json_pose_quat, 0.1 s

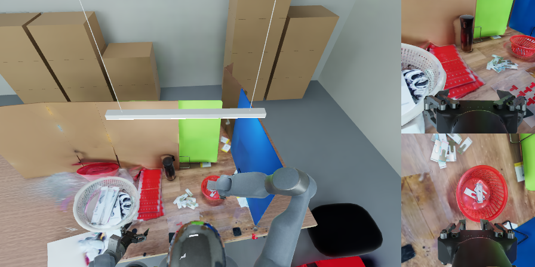R 508 -125 135, 34 -5 -94, 93 -15 34, 32. L 297 331 143, 77 -23 -60, -28 -96 1, 103. Camera -73 -11 1296, 68 3 -73, 4 -100 0
{"right": {"position": [0.508, -0.125, 0.135], "rotation": [0.130, 0.749, 0.639, 0.116], "gripper": 0.032}, "left": {"position": [0.297, 0.331, 0.143], "rotation": [0.068, 0.886, -0.122, 0.441], "gripper": 0.103}}

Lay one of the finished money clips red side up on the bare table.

{"right": {"position": [0.533, -0.116, 0.130], "rotation": [0.154, 0.730, 0.657, 0.107], "gripper": 0.031}}
